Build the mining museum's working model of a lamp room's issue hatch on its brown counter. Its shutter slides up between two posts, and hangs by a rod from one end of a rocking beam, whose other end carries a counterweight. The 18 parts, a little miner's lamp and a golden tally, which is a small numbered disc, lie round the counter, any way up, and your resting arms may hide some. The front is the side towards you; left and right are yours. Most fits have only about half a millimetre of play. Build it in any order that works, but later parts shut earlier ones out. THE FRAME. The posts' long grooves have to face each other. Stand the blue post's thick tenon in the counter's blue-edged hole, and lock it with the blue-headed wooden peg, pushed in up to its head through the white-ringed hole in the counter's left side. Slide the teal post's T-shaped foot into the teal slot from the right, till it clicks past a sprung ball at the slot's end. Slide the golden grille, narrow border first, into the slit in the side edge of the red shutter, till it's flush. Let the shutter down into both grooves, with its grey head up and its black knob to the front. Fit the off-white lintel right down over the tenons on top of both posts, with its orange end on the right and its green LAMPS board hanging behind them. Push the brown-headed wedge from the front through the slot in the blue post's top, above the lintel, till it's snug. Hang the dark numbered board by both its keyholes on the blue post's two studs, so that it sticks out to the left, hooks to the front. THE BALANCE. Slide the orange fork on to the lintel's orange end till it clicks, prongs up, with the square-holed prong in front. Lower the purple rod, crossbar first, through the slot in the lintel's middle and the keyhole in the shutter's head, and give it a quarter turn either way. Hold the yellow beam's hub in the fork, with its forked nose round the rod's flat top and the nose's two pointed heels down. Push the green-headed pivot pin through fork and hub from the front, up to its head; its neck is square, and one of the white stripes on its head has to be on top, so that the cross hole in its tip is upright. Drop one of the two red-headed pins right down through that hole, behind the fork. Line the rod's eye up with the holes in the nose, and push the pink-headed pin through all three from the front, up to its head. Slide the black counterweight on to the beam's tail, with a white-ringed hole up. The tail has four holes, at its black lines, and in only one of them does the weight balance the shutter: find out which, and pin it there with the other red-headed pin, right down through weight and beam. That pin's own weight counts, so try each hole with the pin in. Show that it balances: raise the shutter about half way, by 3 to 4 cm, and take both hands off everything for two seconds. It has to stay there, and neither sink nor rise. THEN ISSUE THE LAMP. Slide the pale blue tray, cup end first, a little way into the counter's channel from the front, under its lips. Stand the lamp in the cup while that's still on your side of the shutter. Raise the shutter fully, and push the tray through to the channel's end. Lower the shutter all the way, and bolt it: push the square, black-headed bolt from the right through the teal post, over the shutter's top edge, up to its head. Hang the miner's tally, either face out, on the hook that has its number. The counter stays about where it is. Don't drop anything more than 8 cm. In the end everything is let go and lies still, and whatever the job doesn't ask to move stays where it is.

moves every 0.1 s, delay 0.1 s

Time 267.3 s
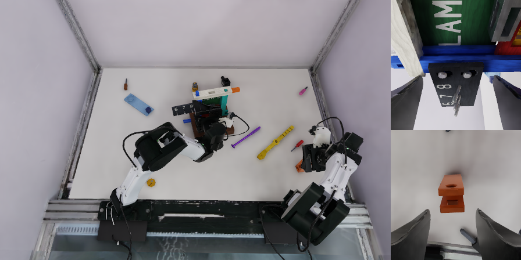C561 R606724339490586550599502516055 L498708396480504598504600497087

L508506500
L510508500
L512509500
L512510499
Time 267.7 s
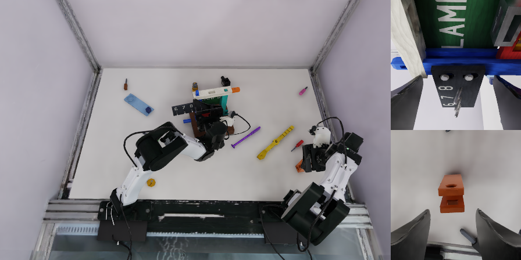C561 R606724339490586550599502516055 L499708397479503598505600498087

L513510499
L514511499
L512510499
L510510498498502502500
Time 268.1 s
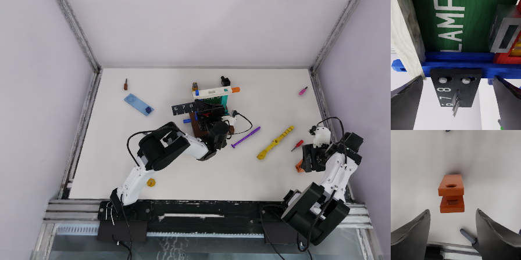C561 R606724339490586550599502516055 L501708398478503597506600499087

L508509498498502502500
L507509498498502502500
L507509498498502502500
L507509497498502502500
L507508498498502502500
L506507498
